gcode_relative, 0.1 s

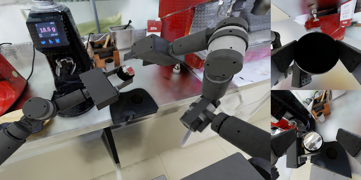R 554 -181 206, 74 40 -54, 12 -87 -49, 86. L 561 -132 143, 23 -97 8, 95 25 21, 70. Base. Head -20 44. Camera 143 -28 468, 68 -24 -69, -34 -94 0

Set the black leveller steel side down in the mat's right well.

T2 G91 G1 X-4.6 Y-3.7 Z-0.4 A1.7 B-3.9 C-0.8 S56.3
